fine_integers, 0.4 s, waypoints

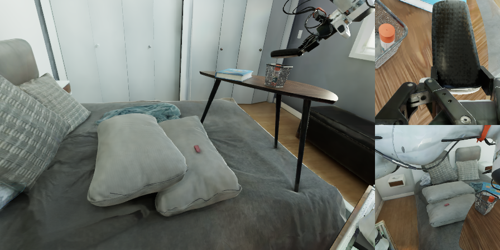R 582 -532 146, 64 14 -75, 49 -83 26, 58. Camera 87 623 231, 69 -58 -44, -63 -78 5
58249,-53201,14596,27375,8926,10738,5754

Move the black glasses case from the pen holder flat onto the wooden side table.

58059,-54278,5147,28841,3762,12982,1743
